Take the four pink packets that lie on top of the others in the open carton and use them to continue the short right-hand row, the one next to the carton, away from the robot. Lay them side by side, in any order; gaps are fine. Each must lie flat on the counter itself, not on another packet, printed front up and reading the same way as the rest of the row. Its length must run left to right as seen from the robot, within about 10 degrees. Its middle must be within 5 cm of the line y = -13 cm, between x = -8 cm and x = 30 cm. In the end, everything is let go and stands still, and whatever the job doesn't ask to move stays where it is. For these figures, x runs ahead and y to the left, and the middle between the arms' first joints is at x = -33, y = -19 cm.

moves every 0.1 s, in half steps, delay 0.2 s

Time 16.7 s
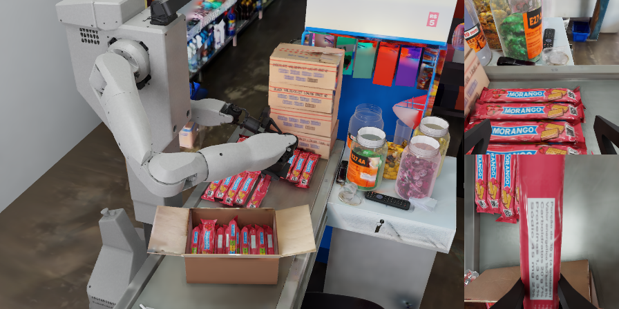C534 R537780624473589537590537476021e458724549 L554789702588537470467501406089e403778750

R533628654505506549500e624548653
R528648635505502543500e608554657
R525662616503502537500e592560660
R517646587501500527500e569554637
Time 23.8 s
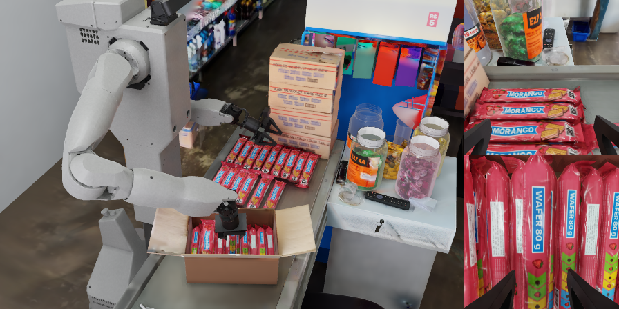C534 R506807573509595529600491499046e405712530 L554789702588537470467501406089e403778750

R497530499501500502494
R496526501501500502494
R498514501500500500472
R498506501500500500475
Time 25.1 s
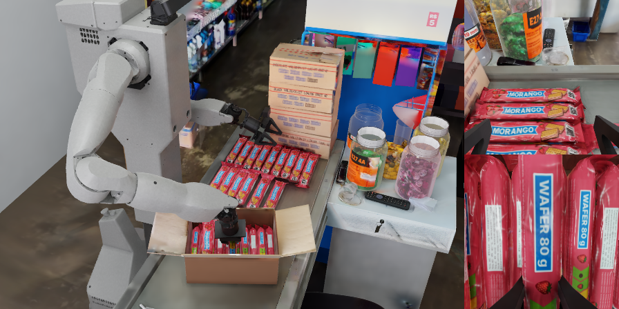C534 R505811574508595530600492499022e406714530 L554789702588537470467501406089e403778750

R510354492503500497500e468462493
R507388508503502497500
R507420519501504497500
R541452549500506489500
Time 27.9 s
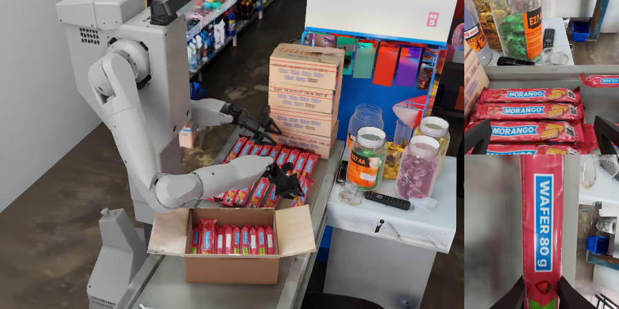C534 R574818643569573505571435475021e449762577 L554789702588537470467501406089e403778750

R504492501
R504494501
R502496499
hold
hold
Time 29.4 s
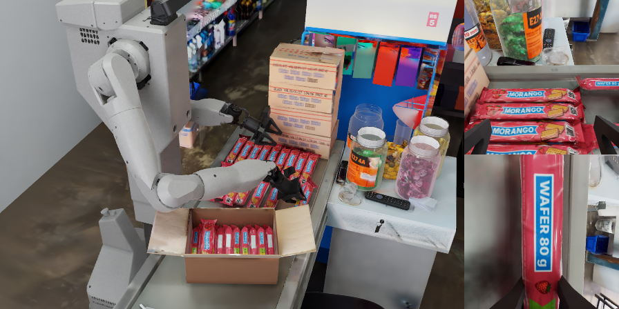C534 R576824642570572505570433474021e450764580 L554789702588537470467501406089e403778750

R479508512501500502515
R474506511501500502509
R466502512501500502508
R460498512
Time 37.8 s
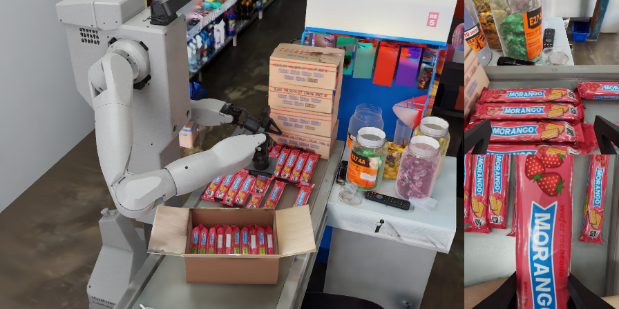C534 R535779623511591539596500472038e434744551 L554789702588537470467501406089e403778750

R626640637492508503490e617574653
R608658622492506503490e596572648
R590670608491506503490e575568643
R562650582492504503490e549556616
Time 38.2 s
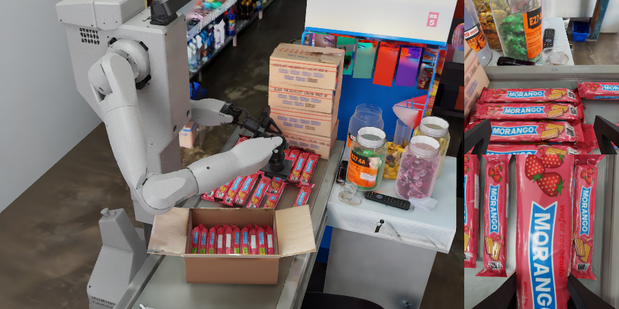C534 R550793637512592536595500467038e448753566 L554789702588537470467501406089e403778750

R532624559495500504490e526544589
R507572536e510526550
R499520515
R509490495
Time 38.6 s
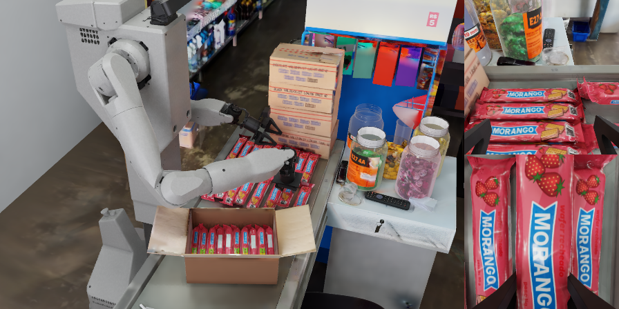C534 R560816648511594532594500465038e457761582 L554789702588537470467501406089e403778750

R514486491
R506492494
R501496496
R501498497
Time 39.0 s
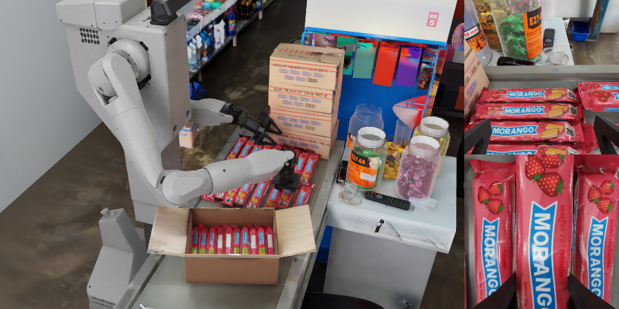C534 R560817650511594532594501466038e457762584 L554789702588537470467501406089e403778750

hold
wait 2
R501516497
R502534495
R501542496
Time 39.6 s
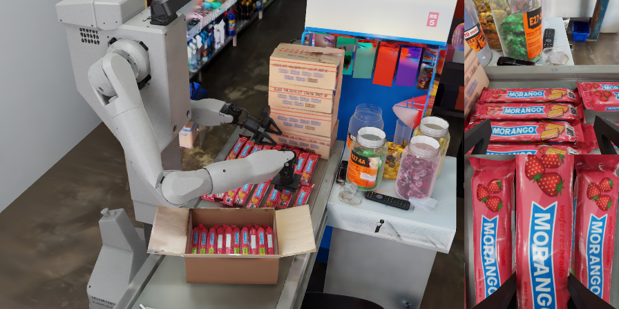C534 R560817649511594532594501466038e456762584 L554789702588537470467501406089e403778750

R496548495
R496534506
R496522508
R498510507500500500514
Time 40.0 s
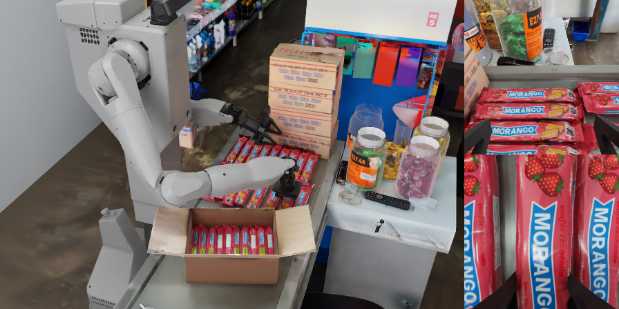C534 R560825646511594532594500465038e456763585 L554789702588537470467501406089e403778750

R499504504500500500509e495508510
R499502503500500500505e495508508
R498504505
R495508504
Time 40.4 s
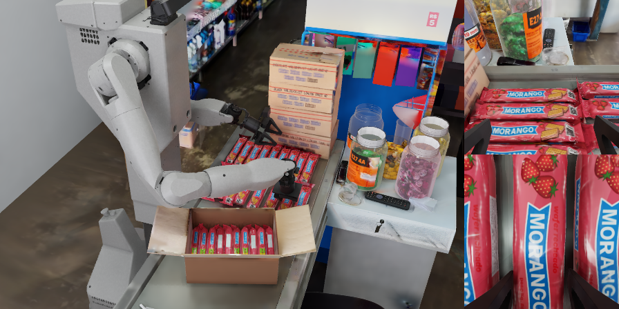C534 R561826646512594532594500465047e455764586 L554789702588537470467501406089e403778750

R495506504
R497494503
R498482501
R500450500502500499500
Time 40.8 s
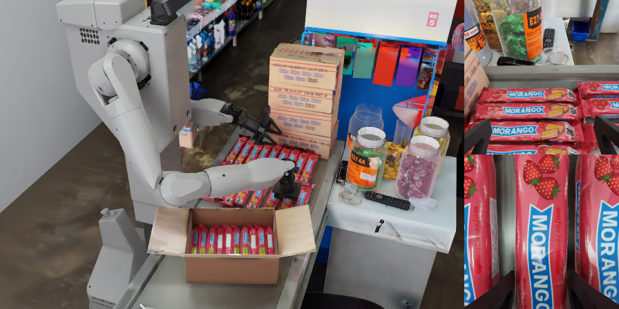C534 R561826647512594532594500465046e455765587 L554789702588537470467501406089e403778750

R501424497504500499500
R504400494505500496500
R508386487505502496500
R505412490
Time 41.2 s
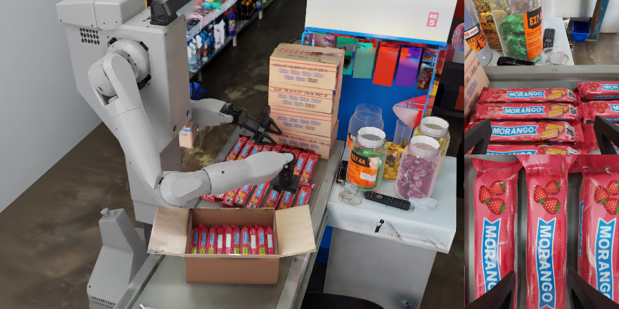C534 R559816650511593535594501467046e455763585 L554789702588537470467501406089e403778750

R504442492503502497500e500496494
R502472495e497504503
R494502500
R492510501
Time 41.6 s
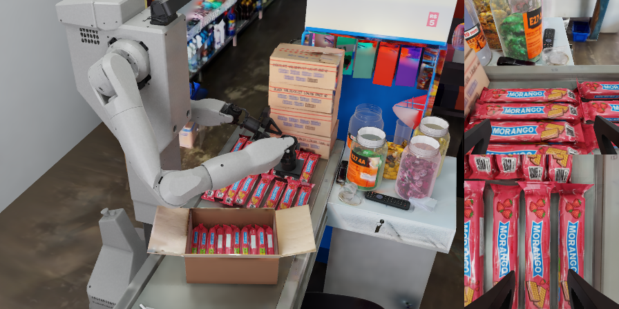C534 R561799648515592537594499466046e457760580 L554789702588537470467501406089e403778750

R497504497
hold
hold
hold
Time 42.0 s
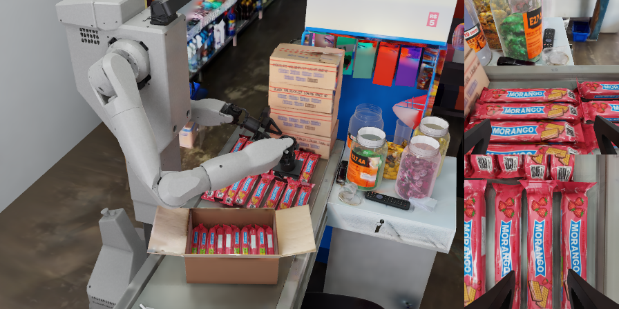C534 R560800648514592537594499466046e456761580 L554789702588537470467501406089e403778750

hold
hold
hold
hold
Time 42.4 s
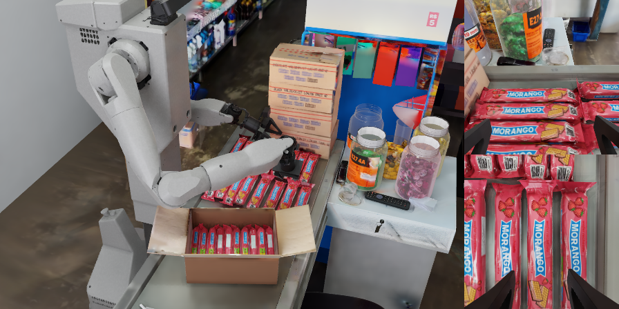C534 R560800648514592537594500466046e456761580 L554789702588537470467501406089e403778750

hold
hold
hold
hold
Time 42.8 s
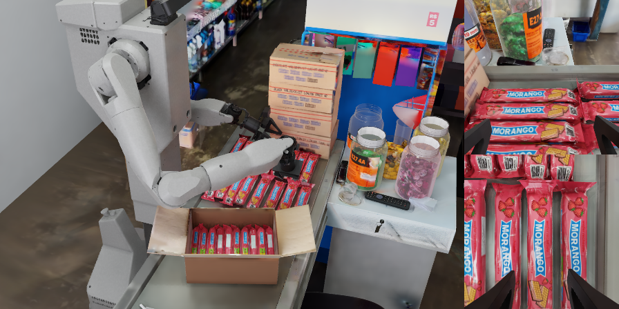C534 R560800648514592537594500466046e456761580 L554789702588537470467501406089e403778750

hold
hold
hold
hold
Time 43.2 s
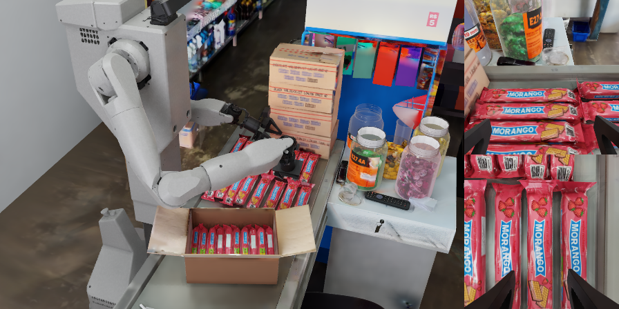C534 R560800648514592537594500466046e456761580 L554789702588537470467501406089e403778750

done
